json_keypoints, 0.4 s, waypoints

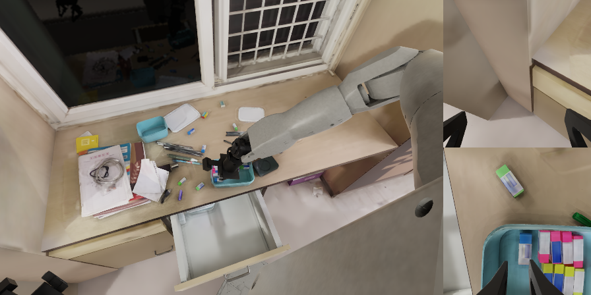R 391 -335 59, 28 24 -93, 63 -77 -1, 20. L 607 271 154, 80 5 -60, -3 -99 -12, 89. Base. Head -57 58. Camera 183 -18 866, 29 -45 -84, -84 -55 0
{"right": {"points": [357.6, -364.0, 170.4, 378.4, -320.1, 58.9, 403.6, -350.8, 58.6]}, "left": {"points": [511.4, 264.6, 225.9, 605.5, 216.8, 147.0, 608.5, 324.9, 160.1]}, "base": [0.0, 0.0, 0.000], "head": [-0.990, 1.004]}

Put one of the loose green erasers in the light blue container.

{"right": {"points": [384.8, -349.7, 205.2, 385.6, -305.0, 90.5, 428.0, -340.2, 90.3]}, "base": [-0.3, 0.1, 0.000]}
